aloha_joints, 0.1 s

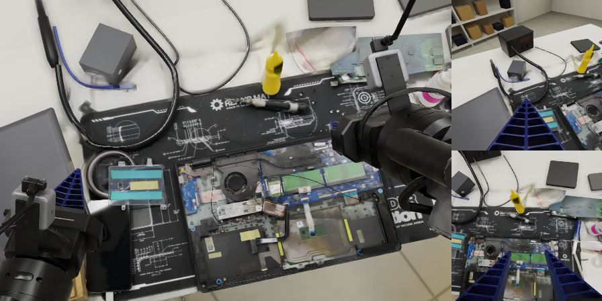R joints -45 -60 7 -138 -61 107 -27, 397 -229 240, 60 4 -80, -4 -100 -9, 53. L joints -12 23 8 -143 36 77 92, 440 160 234, 83 -39 -39, -44 -90 -5, 0. Camera 208 20 933, 28 -9 -96, -31 -95 0
[-0.211, 0.405, 0.137, -2.505, 0.620, 1.345, 1.600, 0.00, -0.777, -1.049, 0.123, -2.400, -1.063, 1.875, -0.476, 0.51]

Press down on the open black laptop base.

[-0.156, 0.415, 0.104, -2.556, 0.665, 1.359, 1.625, 0.00, -0.900, -1.034, 0.285, -2.375, -1.092, 1.911, -0.302, 0.50]
